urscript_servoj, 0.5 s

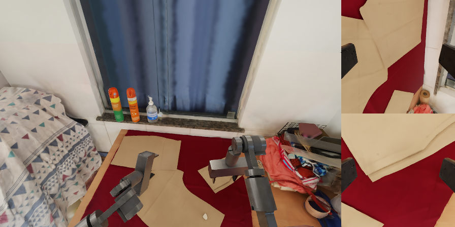R joints 128 -97 -92 -78 -10 109 -2, 501 -263 67, 15 -8 -99, 5 -100 8, 94. L joints -93 -97 146 -103 31 69 -126, 552 88 118, 73 -25 -64, 60 -21 77, 94. Torso joints 400. Base. Camera 55 -2 829, 79 0 -61, 0 -100 -1
servoj([2.2417, -1.6850, -1.6046, -1.3690, -0.1668, 1.8977, -0.0316]) # right
rq_move(0) # right
servoj([-1.6193, -1.6976, 2.5402, -1.7901, 0.5422, 1.1972, -2.2065]) # left
rq_move(1) # left
set_torso([0.400])
set_base([0.000, 0.000, 0.0000])

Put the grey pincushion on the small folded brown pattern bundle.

servoj([2.3727, -1.6945, -1.2036, -1.1815, -0.5140, 1.6861, 0.4250]) # right
rq_move(1) # right
rq_move(0) # left
set_base([0.000, 0.000, -0.0004])
